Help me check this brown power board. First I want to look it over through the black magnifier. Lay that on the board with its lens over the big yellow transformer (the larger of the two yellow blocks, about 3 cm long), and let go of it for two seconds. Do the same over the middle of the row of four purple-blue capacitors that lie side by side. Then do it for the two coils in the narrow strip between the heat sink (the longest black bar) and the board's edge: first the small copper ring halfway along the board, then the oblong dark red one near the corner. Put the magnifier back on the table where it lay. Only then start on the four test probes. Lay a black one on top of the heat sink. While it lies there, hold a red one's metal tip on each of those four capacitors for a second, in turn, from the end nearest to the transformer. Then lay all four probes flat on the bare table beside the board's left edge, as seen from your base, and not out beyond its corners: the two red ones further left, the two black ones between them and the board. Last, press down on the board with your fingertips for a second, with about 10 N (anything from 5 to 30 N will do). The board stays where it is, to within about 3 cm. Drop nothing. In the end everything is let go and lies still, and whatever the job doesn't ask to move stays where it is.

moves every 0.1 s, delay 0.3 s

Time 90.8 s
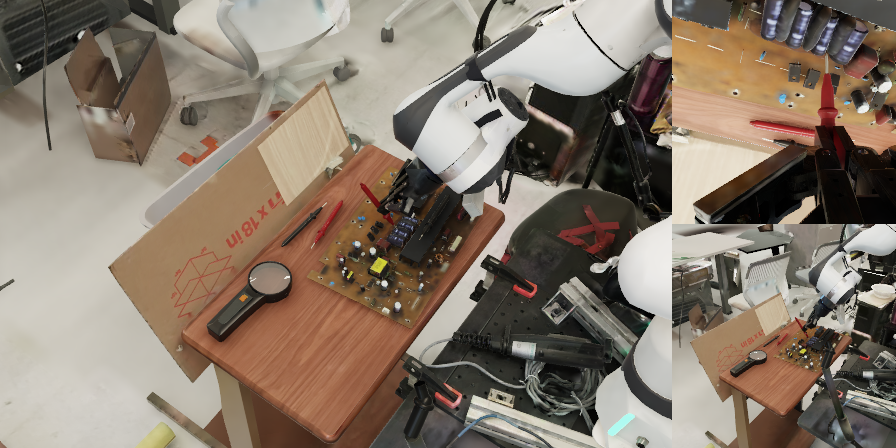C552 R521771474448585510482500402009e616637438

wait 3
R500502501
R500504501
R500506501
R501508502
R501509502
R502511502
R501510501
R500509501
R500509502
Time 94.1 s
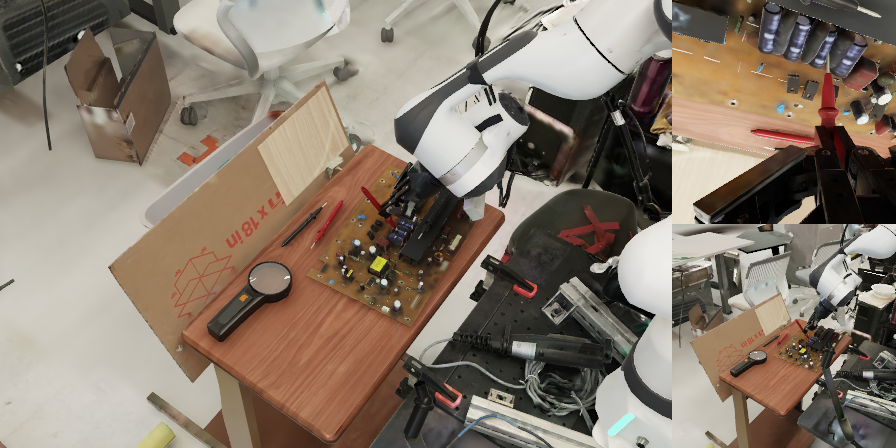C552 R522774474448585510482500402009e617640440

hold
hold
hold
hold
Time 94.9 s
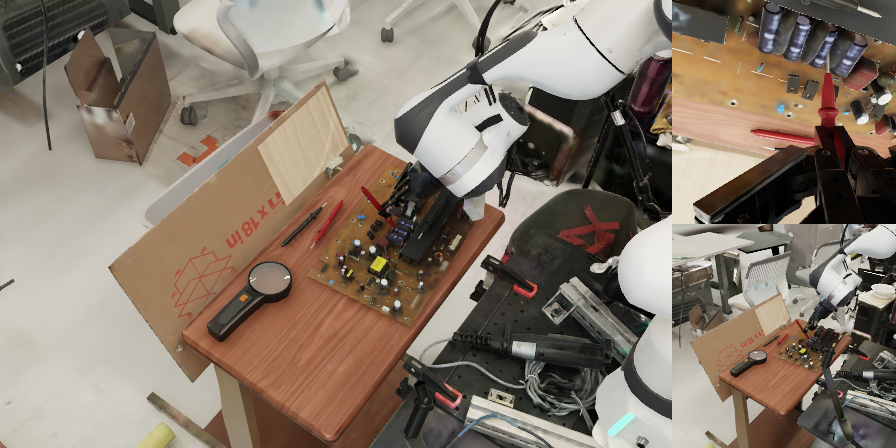C552 R522774474448585510482500402009e617640440

R503478508
R503482508
R504489505497500500492
R504495502496500500492
R503499500495501500492
R501499497495501500492
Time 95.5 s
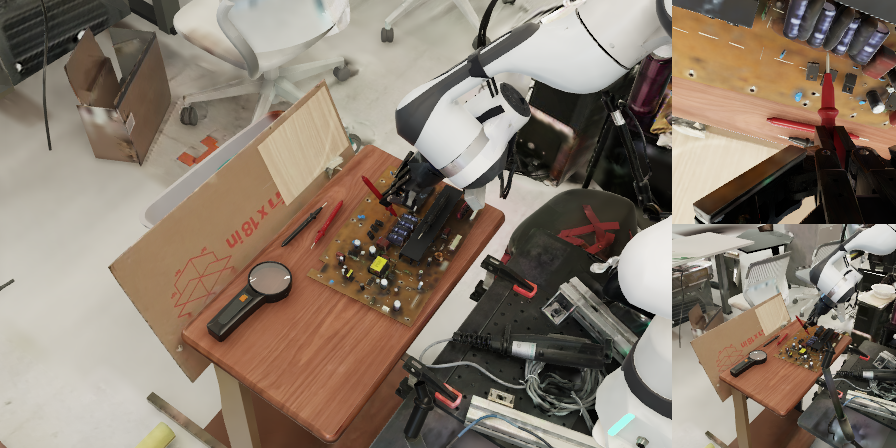C552 R523770479448584513482504402009e616637438

R499500494495501501492
R498501492496500501492
R497503491496500501492
R497503491496500501492
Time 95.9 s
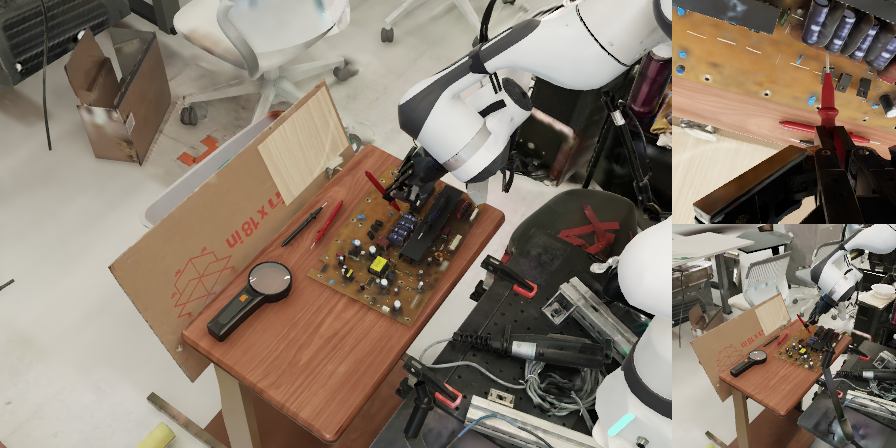C552 R524771482449585513482504402009e616636437

R497503491496500501492
R497502491496500501492
R497502491496500501492
R497501492496500501492
R498500494497501501492
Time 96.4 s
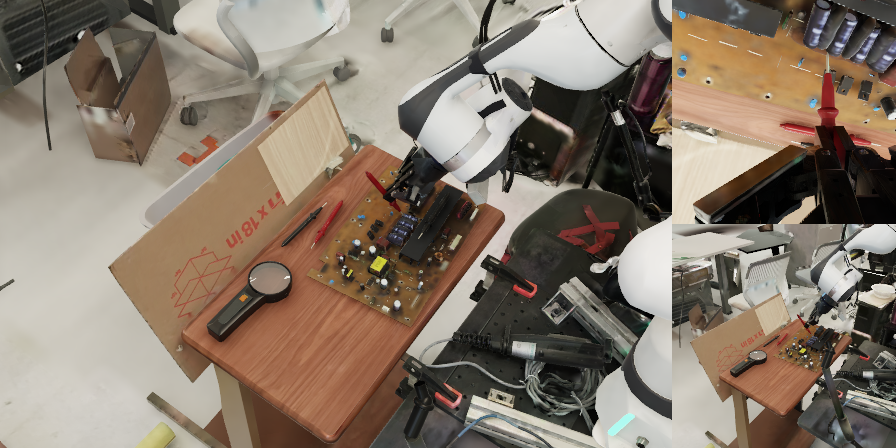C552 R525771482449585513482504402009e615636437

R499499497
R500499498
R500499499
hold
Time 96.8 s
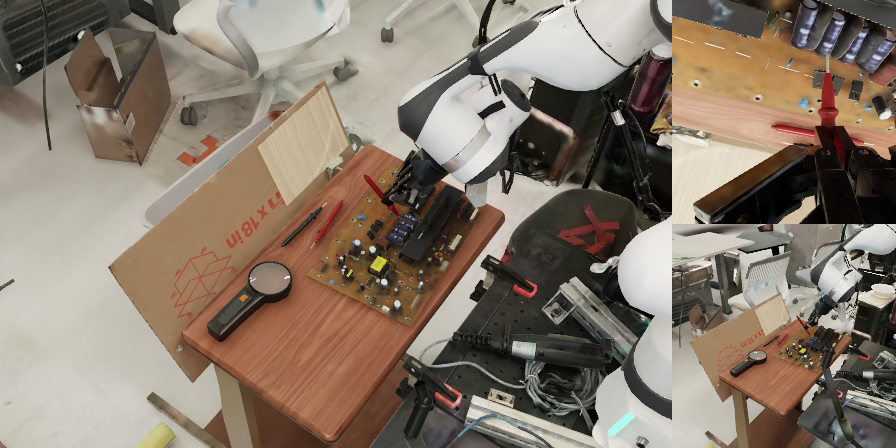C552 R524772480448585510482501402009e615636437

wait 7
R501501499
R501503499
R501505499
R501507499
R502508499
R503509499
R503509500
R503508501
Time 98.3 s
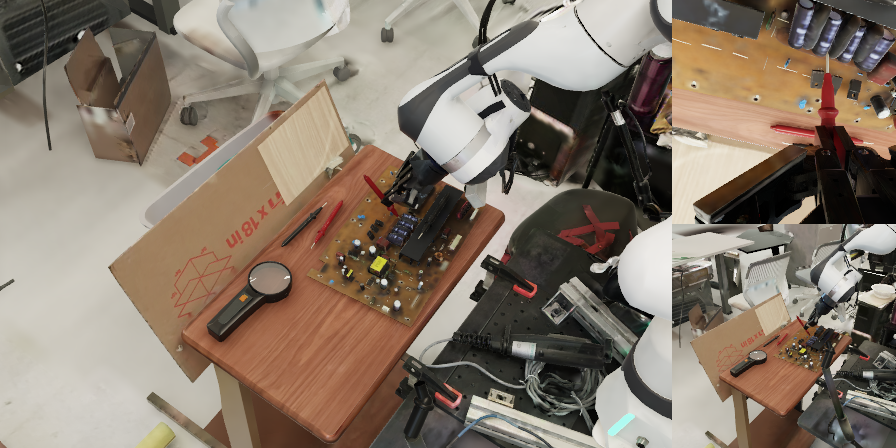C552 R523772480448585510481500402009e615636437

R503506502
R503506503
R503505503
R503505503
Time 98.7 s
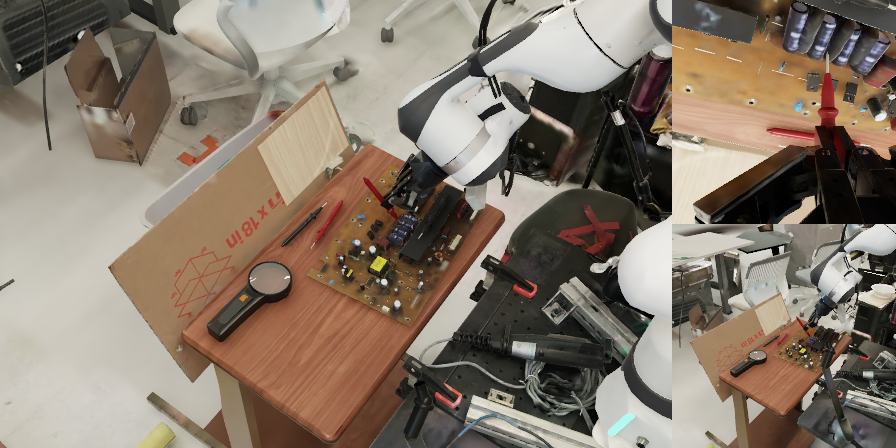C552 R523773479448585509481499402009e615637438

R502504502
R501503501
R502502501
R502502502
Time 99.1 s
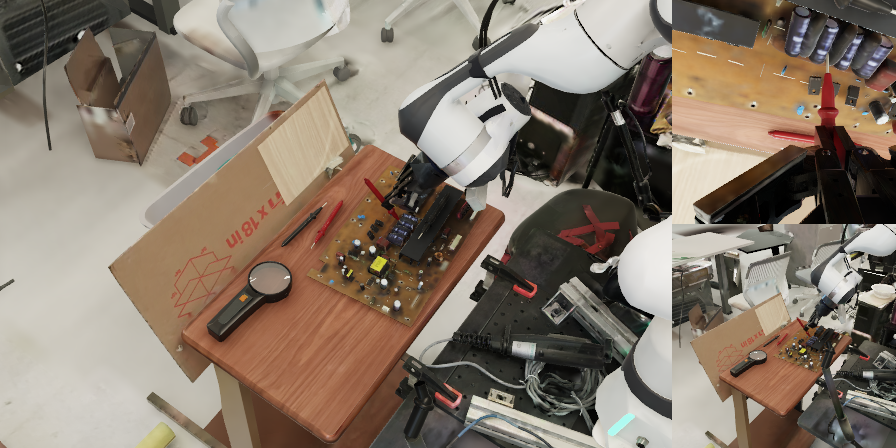C552 R524774479448585509481499402009e616638438

R502502502
R502502502
R502502502
R502502502
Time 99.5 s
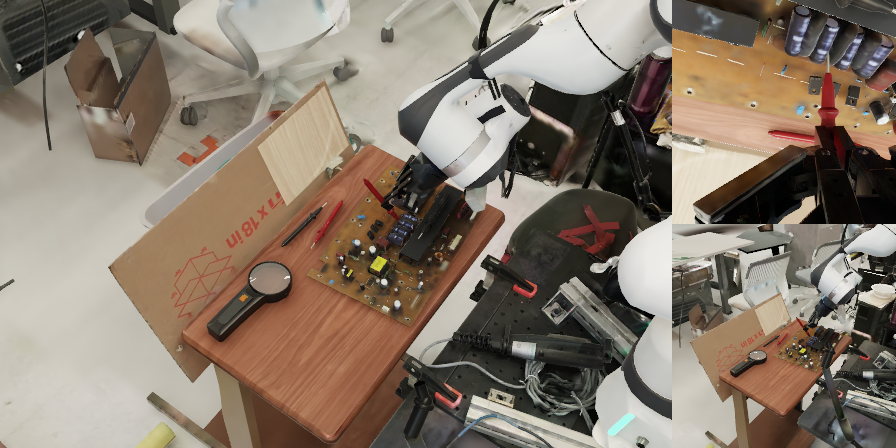C552 R524774479448585510481500402009e616638439

R502502502
R502502502
R502502502
R503502502
R503502502
R503502502
R503502502
R503502502
R503502502
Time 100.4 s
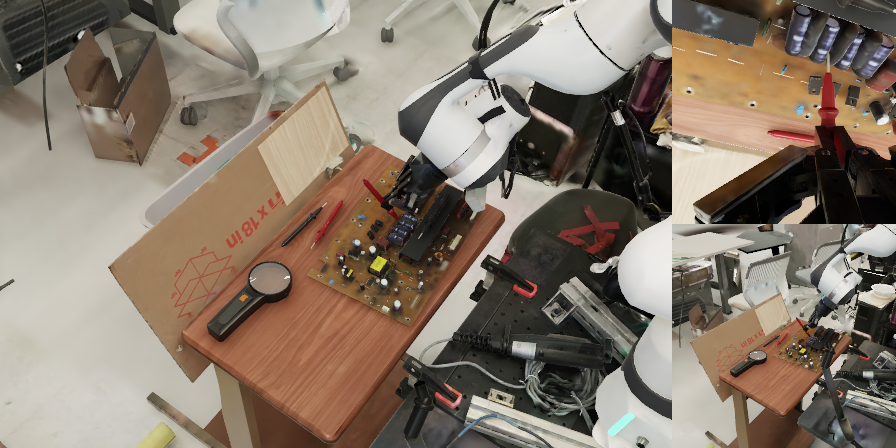C552 R523774479448585510481500402009e616639439

R503502502
R503502502
R503496502
R503490502
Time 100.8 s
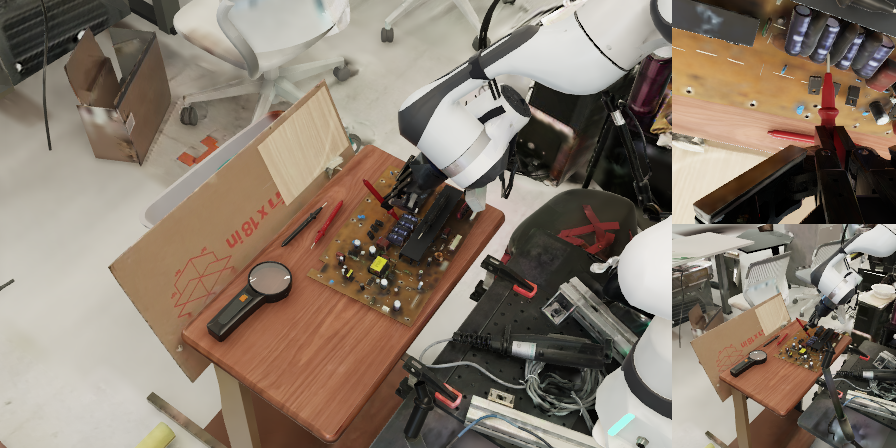C552 R523774479448585510481500402009e616639439

R504484505
R506479509
R507481512
R506484512
R503488508
R499490505497498501492
R496494502497498501492
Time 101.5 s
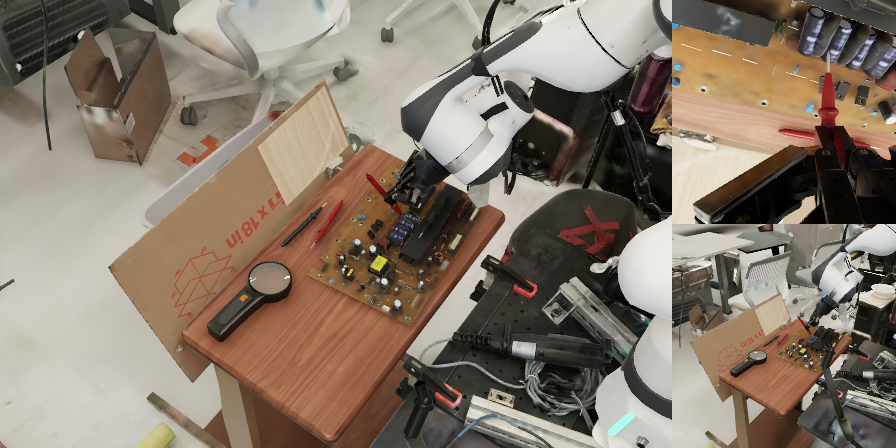C552 R526772482448585512480502402009e617637438

R494496500498498501492
R492496498
R490495496
R489495496498498501492
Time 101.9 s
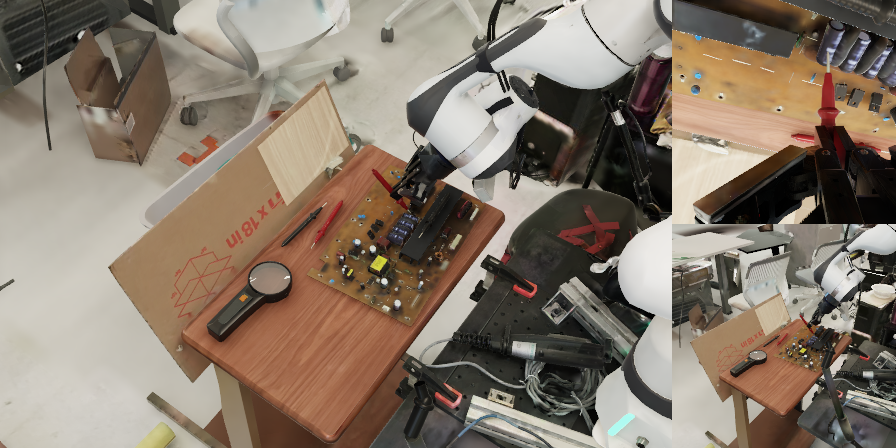C552 R528773485449585512480502402009e617637438

R490495496
R490495496
R489494496
R489494496498499501492
R491494497
R494494499
R498495500
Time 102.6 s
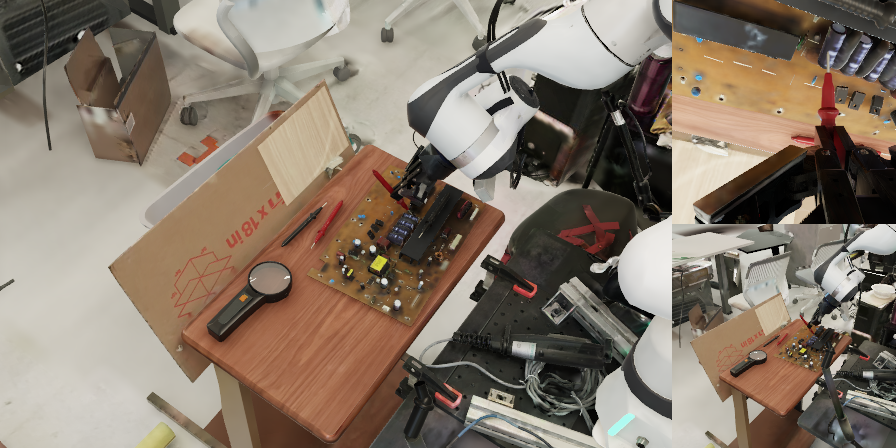C552 R528773485449585511481502402009e617637438

R501496500
R503497499
R503498499
R502499497
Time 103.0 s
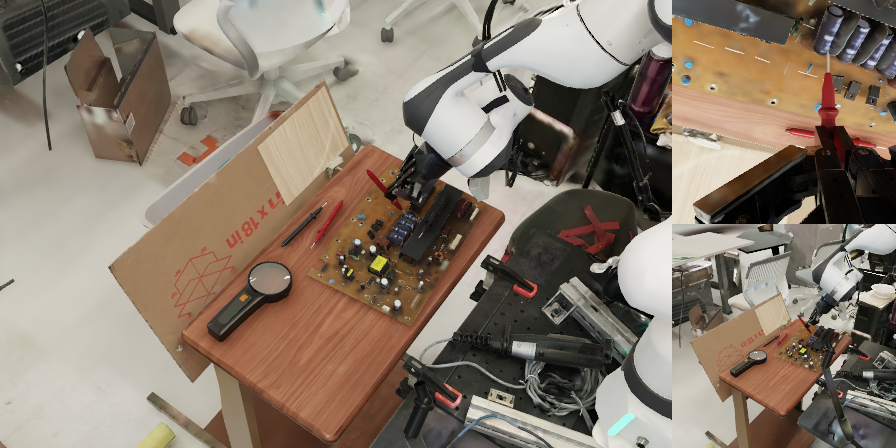C552 R525772484448585510483501402009e615636437

R502501497
R502501496
R502501496
R501501497
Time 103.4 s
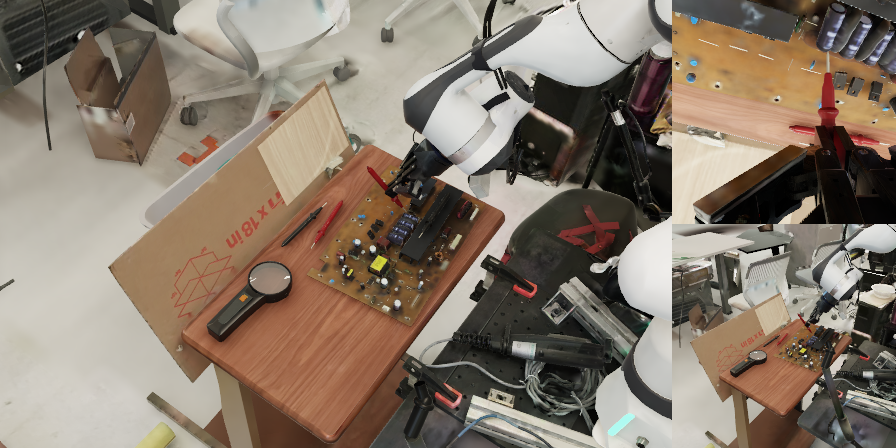C552 R526772485448585510482500402009e615635437

hold
hold
hold
hold
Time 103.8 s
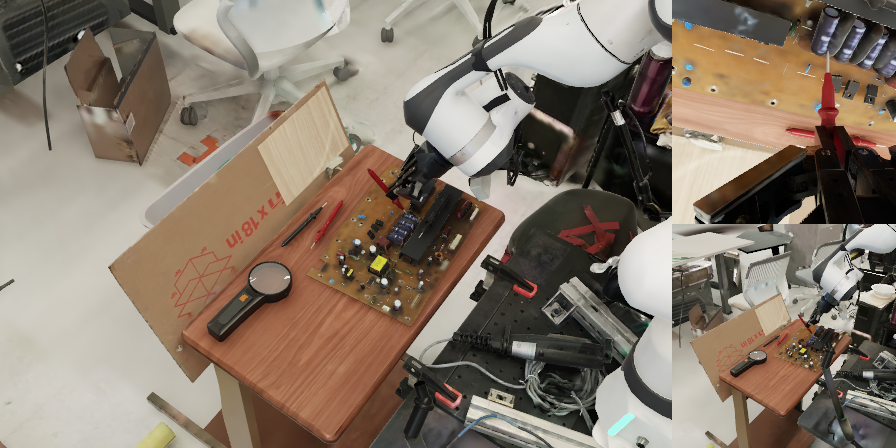C552 R526772484448585510481500402009e615635437

R500501501
R500503501
R500505501
R500507501
R501509501
R502510502
R501509502
R501509503
R500508503
R500508503
R499507503
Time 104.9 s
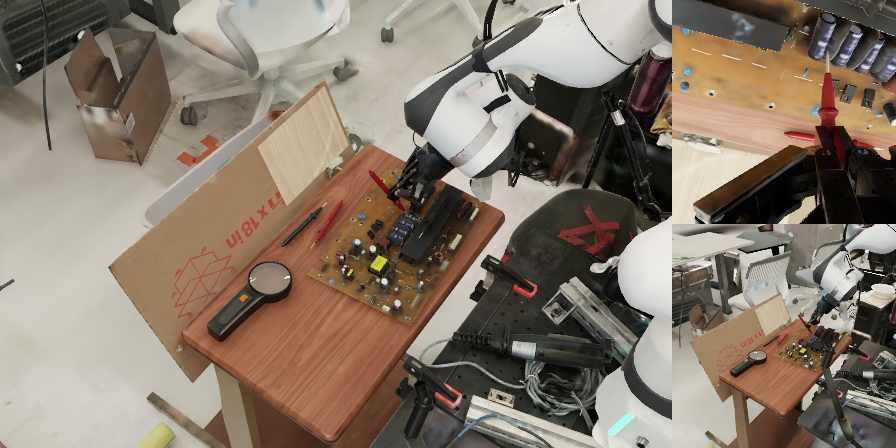C552 R527773483448585509481500402009e615635437

R499507503
R499507503
R498505503
R498502504
R498500505
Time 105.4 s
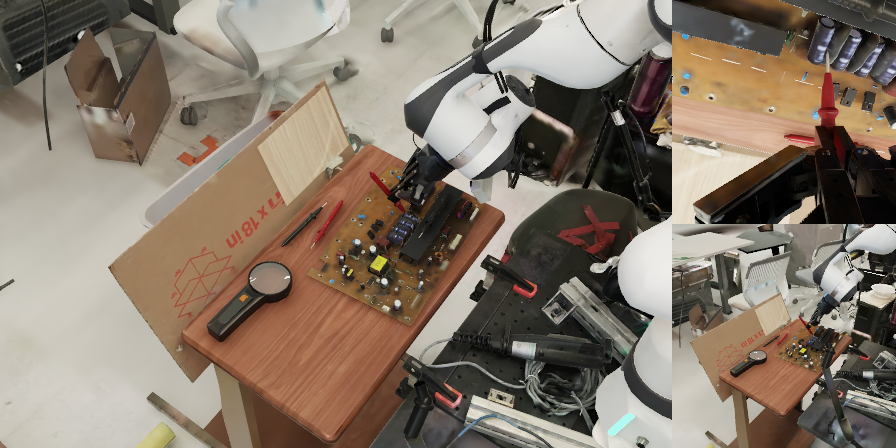C552 R527774483449585510481500402009e615636437

R498498505
R499497505
R499497504
R500497504
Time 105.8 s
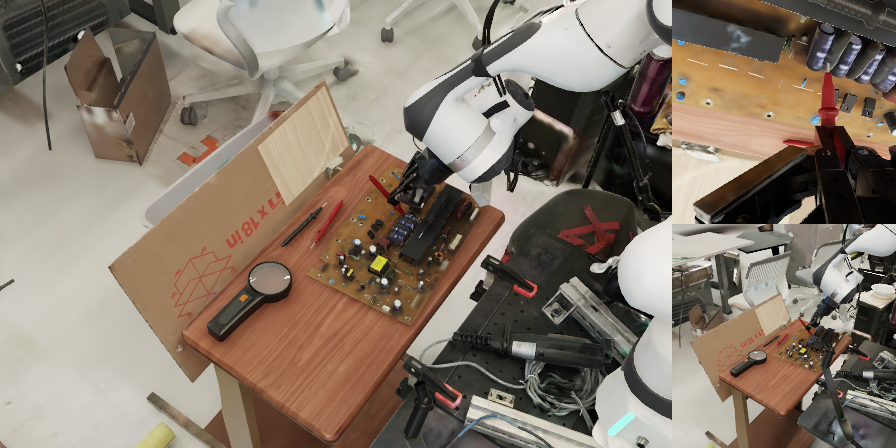C552 R527775483449585509481500402009e616638438

R500498503
R500499502
hold
hold
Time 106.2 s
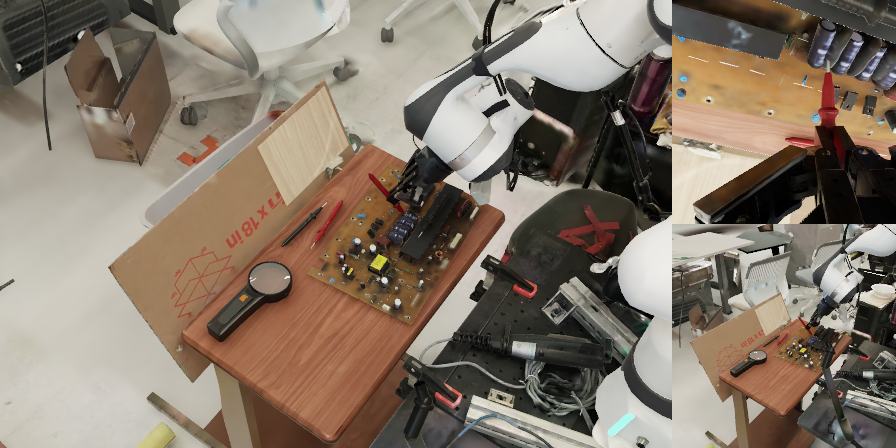C552 R526775484448585510481500402009e616638439

hold
hold
hold
hold
hold
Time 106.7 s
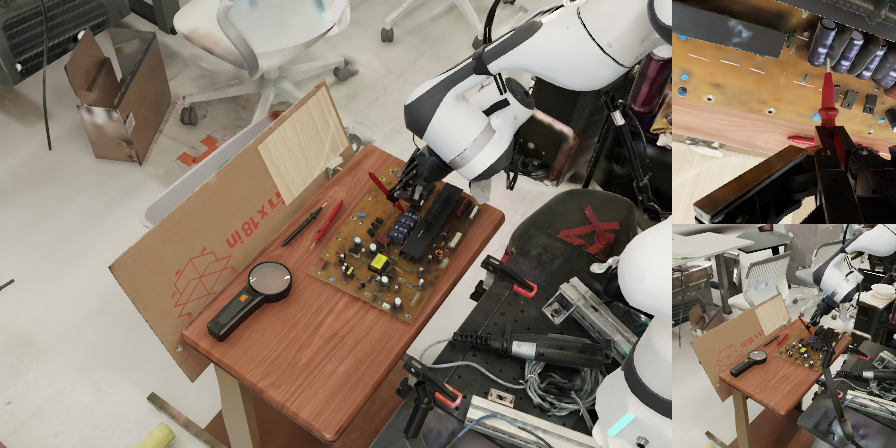C552 R526774484448585510481500402009e616638439

hold
hold
hold
hold
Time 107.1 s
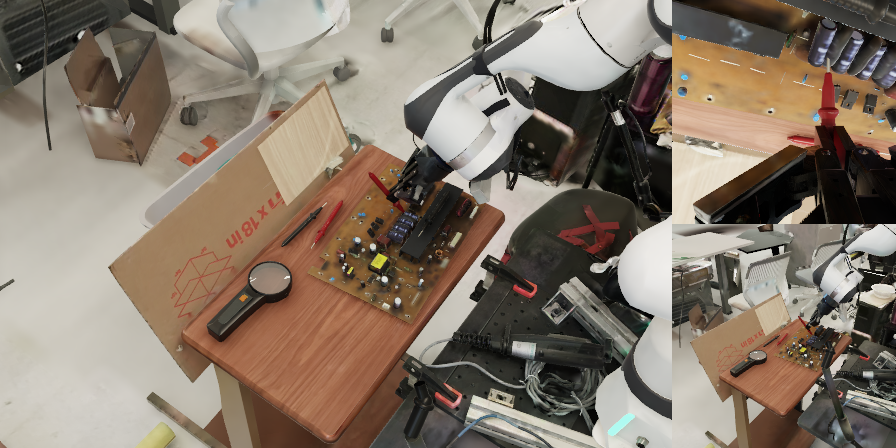C552 R526774484448585510481500402009e616638439

R500493499
R500486499
R499484502
R498483505
R498489502
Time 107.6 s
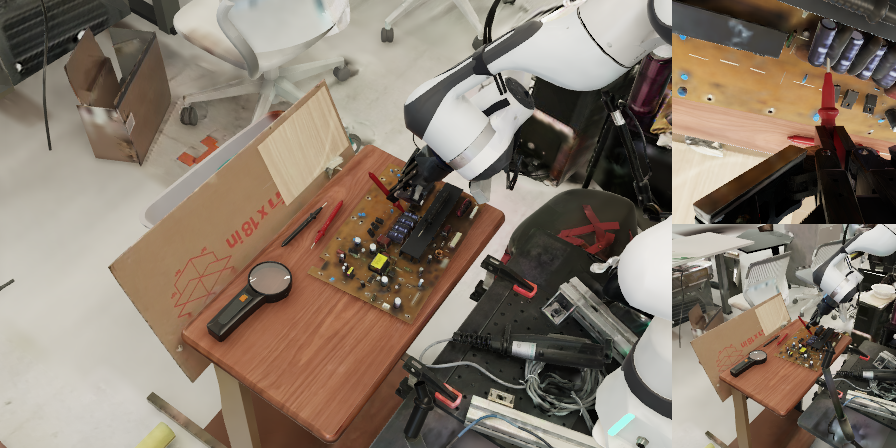C552 R526774484448585510481501402009e616638438

R499497497
R500504494497500499492
R501505492496500499492
R499504492497500499492
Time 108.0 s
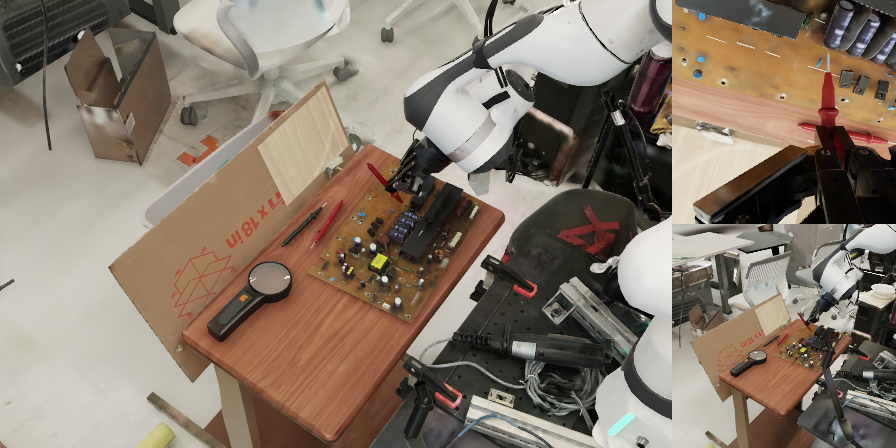C552 R526771488447584512482503402009e616636437

R498502492497500500492
R497501493
R498501493
R498501493497500500492
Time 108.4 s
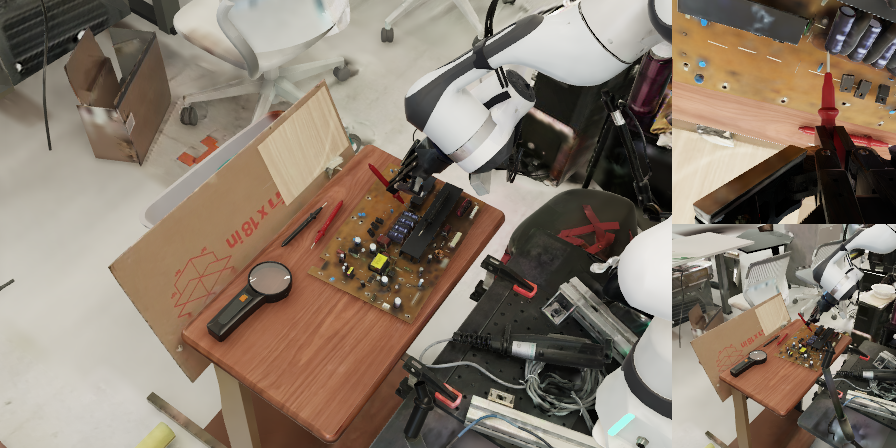C552 R526772488448584512482502402009e616636437

R498501494
R499501495
R500500497
hold
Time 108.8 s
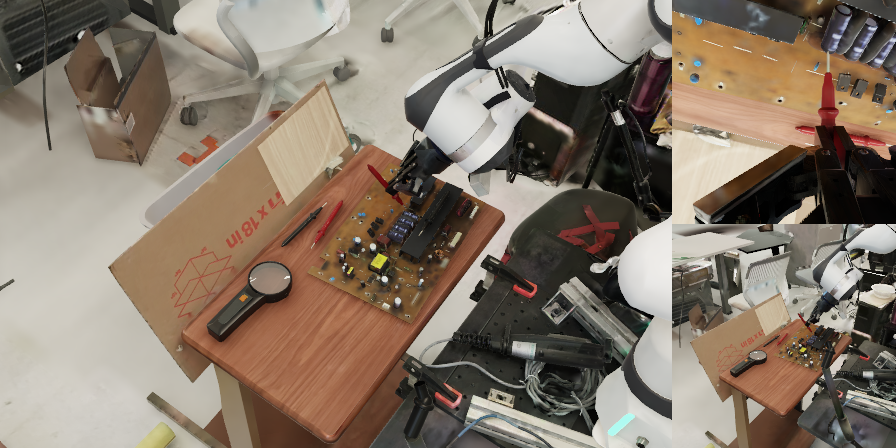C552 R526772487447584510482501402009e615636437

R501498500
R502498501
R502498500
R501498500
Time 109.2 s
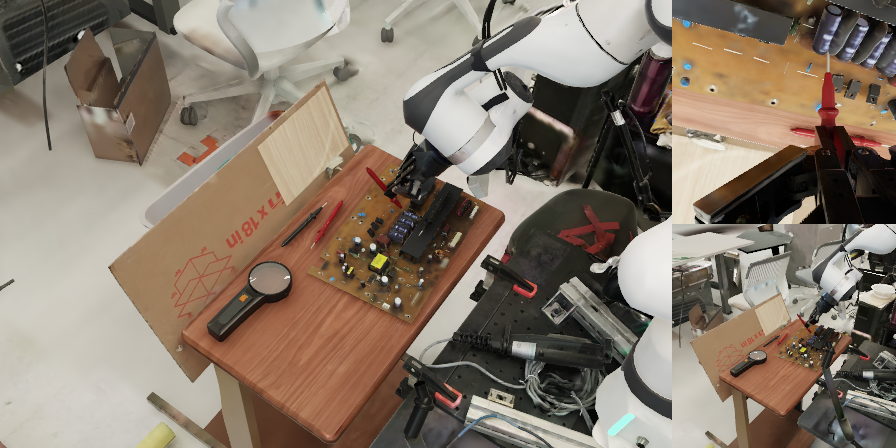C552 R525773486447585509482500402009e615636437

hold
hold
R501501498
R501501498
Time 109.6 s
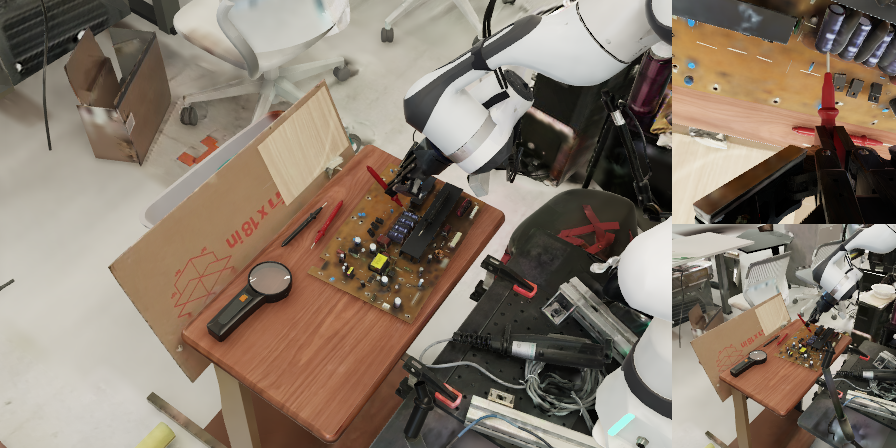C552 R526772486448585510482500402009e615636437

R501501498
R501503498
R501505498
R501506498
R500508499
R500509499
R501509500
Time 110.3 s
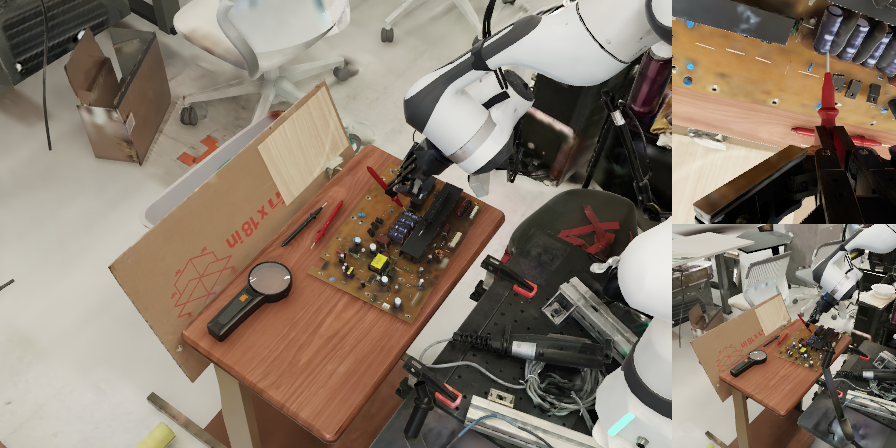C552 R526772486448585509482500402009e614636437

R500508501
R499507501
R499506501
R498506502
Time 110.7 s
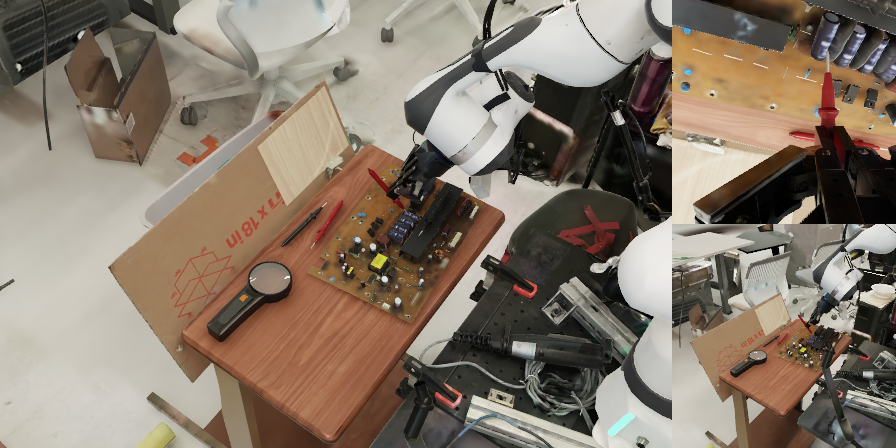C552 R526773485448585509482499402009e615636437

R498506502
R499505502
R499504504
R499502504
R499499505
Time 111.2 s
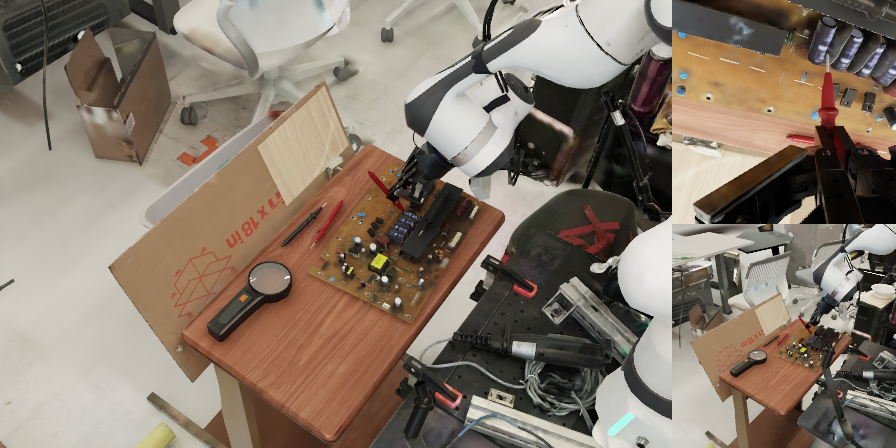C552 R526774485448585508482499402009e615637438

R499498505
R499497505
R500498504
R500498504
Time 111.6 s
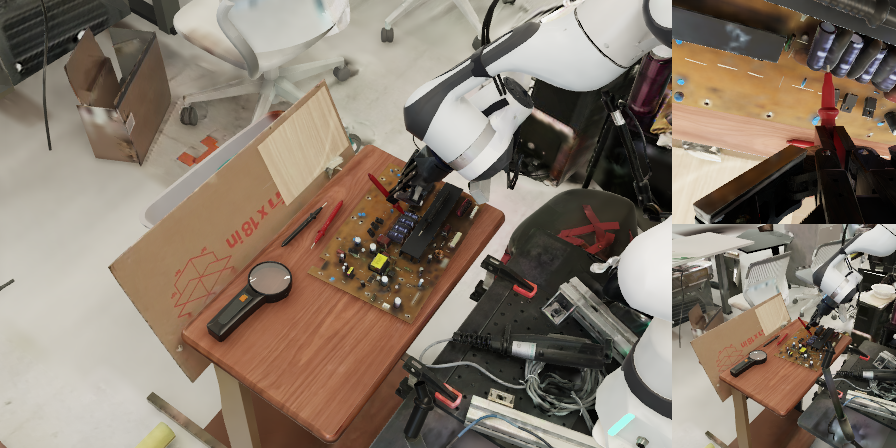C552 R526776484448585509482499402009e615638439

R500498503
R500499502
hold
hold
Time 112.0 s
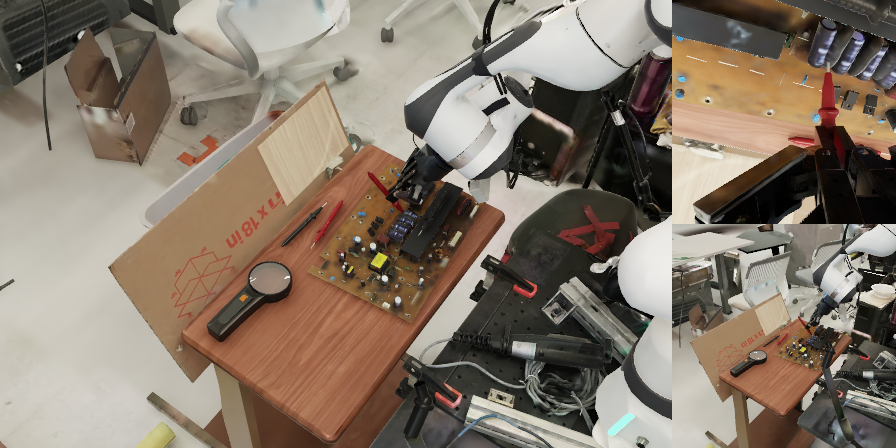C552 R526775485448585509482499402009e616638439

hold
hold
hold
hold
hold
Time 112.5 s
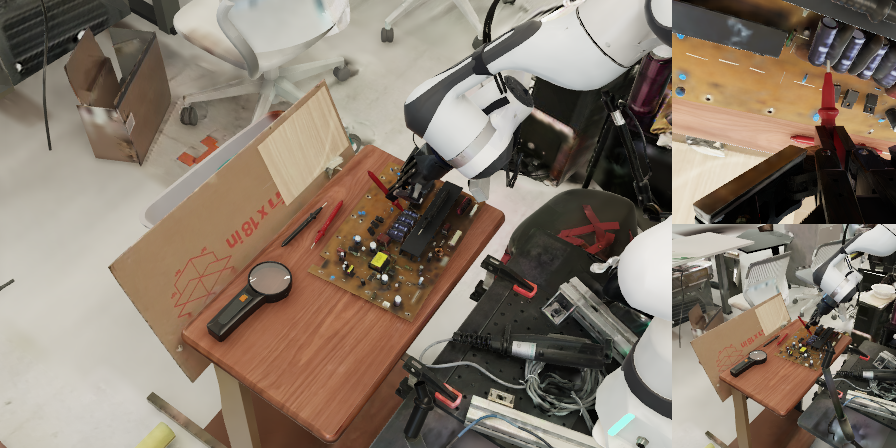C552 R526775486448585509482500402009e616638439

hold
hold
hold
hold
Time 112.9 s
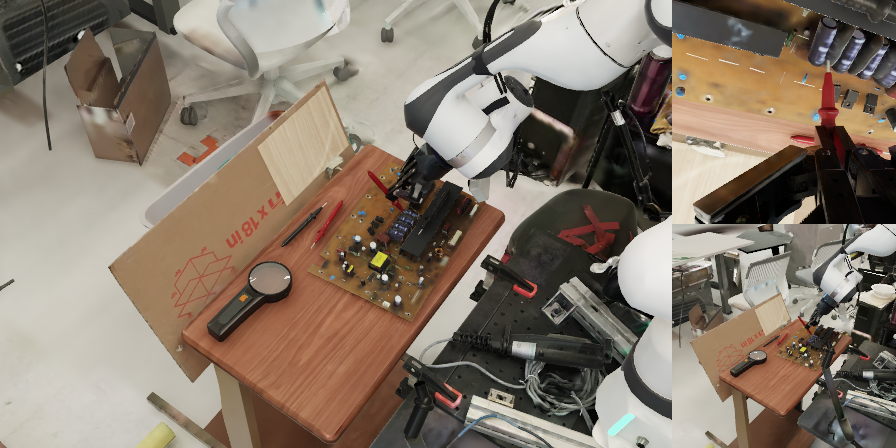C552 R526775486448585509482500402009e616638439

R499495500
R499491499
R500487501
R503484502
R505487502
R507492501
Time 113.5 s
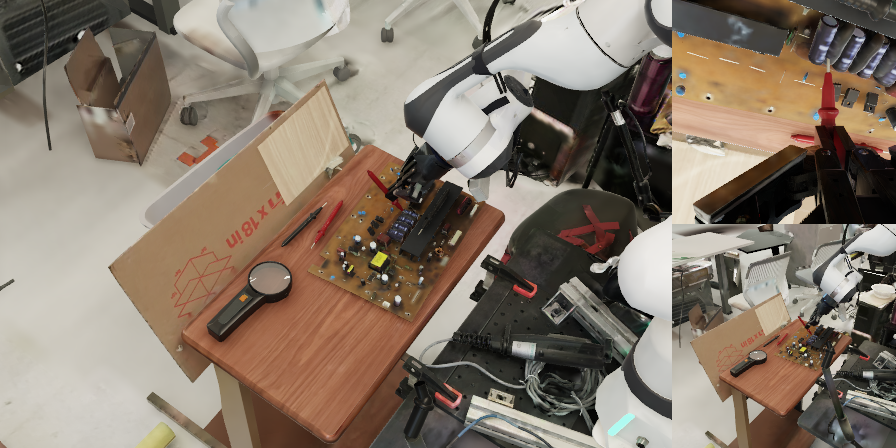C552 R526775486447585510482500402009e616638439

R506497497
R504502493497500500492
R502502491497499500492
R501502490497499500492
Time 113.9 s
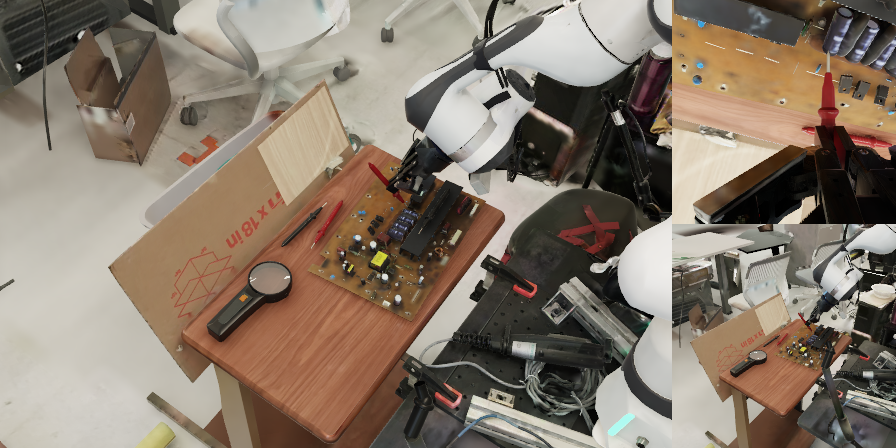C552 R527772489448584512481502402009e616637438

R500502490497499500492
R500502490497499500492
R500502490497499500492
R500502490497499500492
R500502490497499500492
R500502491497499500492
R501501494
R501500497
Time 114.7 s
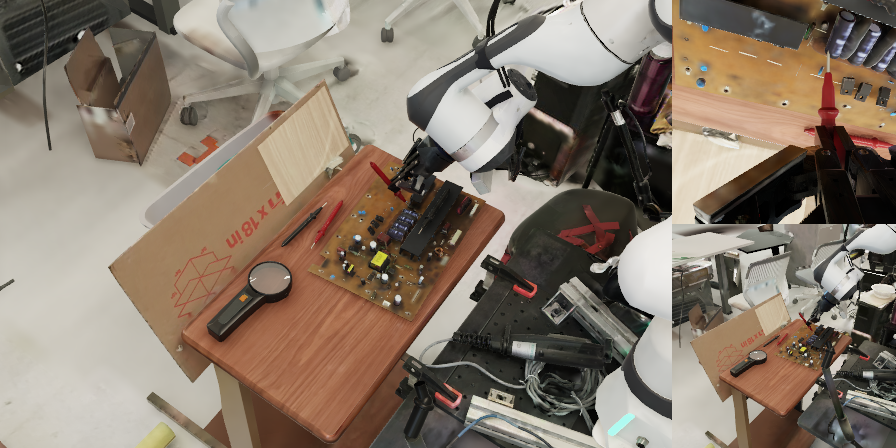C552 R527772489448584512481502402009e616637438

R501499499
R501498500
R500497500
R500497500
